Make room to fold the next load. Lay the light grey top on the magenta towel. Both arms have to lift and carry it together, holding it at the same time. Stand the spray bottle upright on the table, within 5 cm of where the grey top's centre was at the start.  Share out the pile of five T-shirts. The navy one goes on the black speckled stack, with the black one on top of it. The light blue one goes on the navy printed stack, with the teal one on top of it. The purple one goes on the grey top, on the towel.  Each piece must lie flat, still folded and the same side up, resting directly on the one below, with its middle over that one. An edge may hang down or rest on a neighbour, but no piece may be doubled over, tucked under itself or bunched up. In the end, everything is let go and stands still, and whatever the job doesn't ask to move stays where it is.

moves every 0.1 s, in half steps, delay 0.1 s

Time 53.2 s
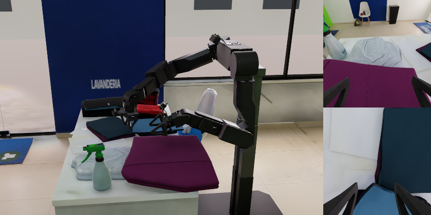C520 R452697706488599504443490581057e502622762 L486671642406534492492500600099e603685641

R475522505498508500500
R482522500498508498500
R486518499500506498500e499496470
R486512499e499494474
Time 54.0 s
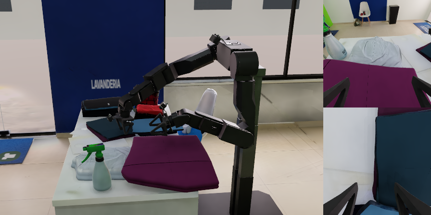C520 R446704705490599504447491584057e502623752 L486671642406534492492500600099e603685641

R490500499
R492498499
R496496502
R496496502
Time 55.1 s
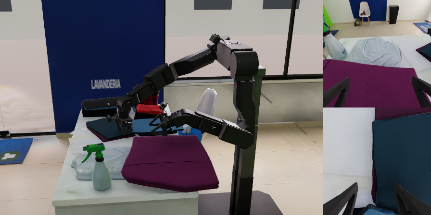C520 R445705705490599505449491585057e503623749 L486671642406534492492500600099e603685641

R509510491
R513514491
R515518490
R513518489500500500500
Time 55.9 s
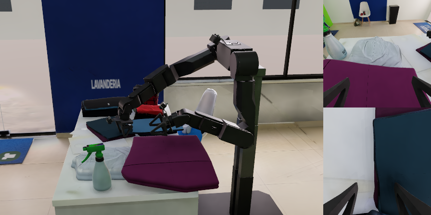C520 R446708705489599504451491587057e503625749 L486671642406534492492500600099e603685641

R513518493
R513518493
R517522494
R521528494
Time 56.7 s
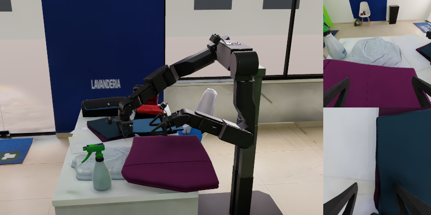C520 R446708704488599503451491587058e503625749 L486671642406534492492500600099e603685641

R500502502502500500460
R500502502502500500460
R502504498500500500460
R504504496500500500477
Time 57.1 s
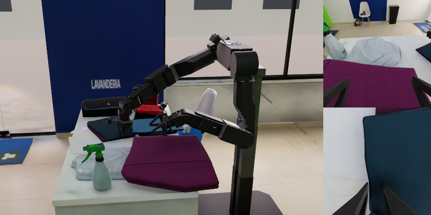C520 R445708704487599503451491587016e503625749 L486671642406534492492500600099e603685641

R504504502500500500492
R504504500500500500492
R504504502500500500492
R494466515506500503492
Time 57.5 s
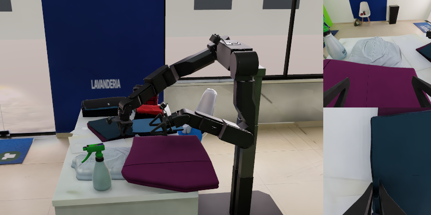C520 R445708704487599504451490587009e503625749 L486671642406534492492500600099e603685641

R487428531510500505492
R472390537513496511492
R458364538518496518492
R475362507516484518492
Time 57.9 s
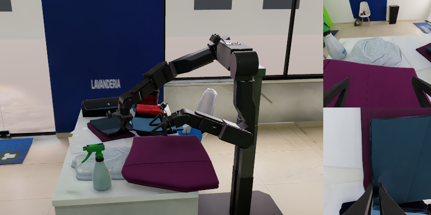C520 R444697711485598513453481586009e501620755 L486671642406534492492500600099e603685641

R496368481512470515492
R502418478507476511492
R499460488501490506492
R498490502
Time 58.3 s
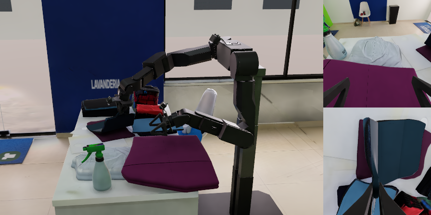C520 R442677710475595519445471578009e498608760 L486671642406534492492500600099e603685641

R500494504
R498494502
R498494502
R498494504
R498494502
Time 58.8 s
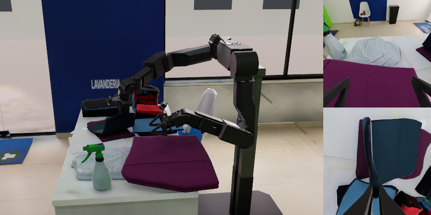C520 R443677710475595519445470578009e498607760 L486671642406534492492500600099e603685641

R498496502
R498496500
R498496500
R498496500
R498496500
R498496500
R498496500
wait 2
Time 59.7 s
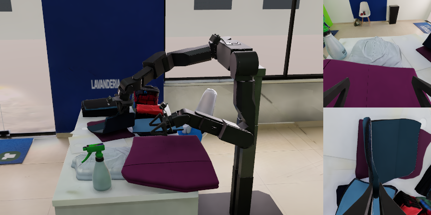C520 R442677710475595519445470578009e498607761 L486671642406534492492500600099e603685641

hold
hold
R524480517502484504492
R549460535505468509492
R561450547507460509492
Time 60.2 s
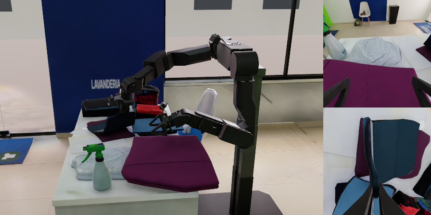C520 R445675712472594518441468574009e499605765 L486671642406534492492500600099e603685641

R569450535507460509492e510440581
R574454524507458509492e513436568
R576452526507456509492
R573454534505458509492
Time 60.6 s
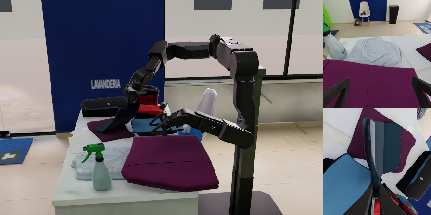C520 R456664722461591515426459554009e501594783 L486671642406534492492500600099e603685641

R573454536505460509492
R567458531505462509492e528444557
R564462527505464507492e529444549
R546474519506474505492
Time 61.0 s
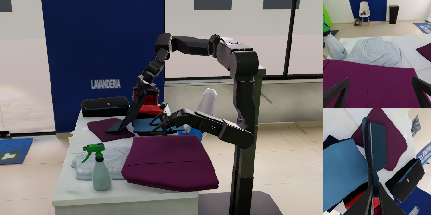C520 R469655729452587507418452531009e507585797 L486671642406534492492500600099e603685641

R548486521503474506492
R558490524507466509492
R546494521504478504492
R547508515500486498492
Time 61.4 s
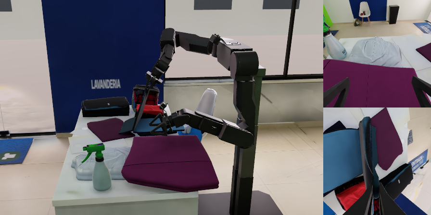C520 R478652735446584501416447512009e512579805 L486671642406534492492500600099e603685641

R557518516500484496492
R562522521499486494492
R560534518499486494492
R561544512501484494492
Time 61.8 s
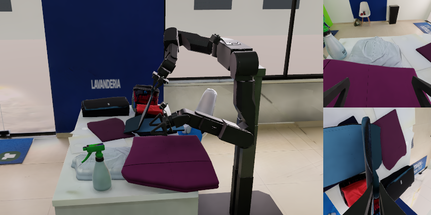C520 R487653738447585496415447504009e516580811 L486671642406534492492500600099e603685641

R573558516501484490492e515556532
R549540511501490494492e513550528
R547538509497494492492
R546534505498488498492
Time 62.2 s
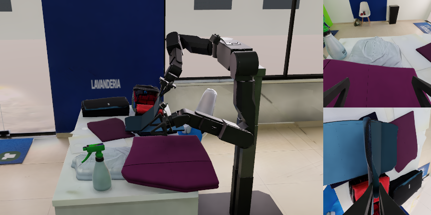C520 R497662741451587492413450496009e518588816 L486671642406534492492500600099e603685641

R565550513499486494492
R553544512501490490492e518548524
R547542509501496490492e518554520
R540546502496498496492
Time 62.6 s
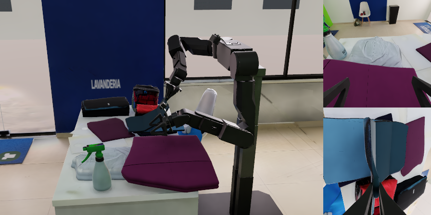C520 R506669744453588489413452489009e521594820 L486671642406534492492500600099e603685641

R558560506499496492492
R544540507501498492492
R544546505501498490492e515550510
R540552502499498492492e517562508
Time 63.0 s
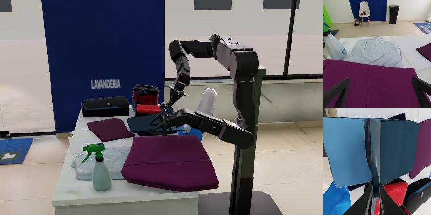C520 R513677744455588488412454488009e522603821 L486671642406534492492500600099e603685641

R553572508499502488492
R527544507
R525548509505502492492
R521554506503502492492
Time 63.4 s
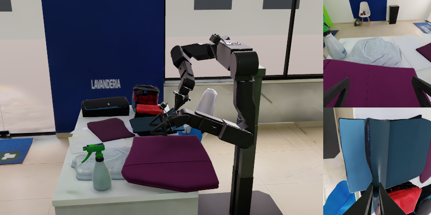C520 R521685745459590486410457488009e525612822 L486671642406534492492500600099e603685641

R529562507505500490492e516550500
R518546504505500494492e516544500
R510536499
R502530500500502498492
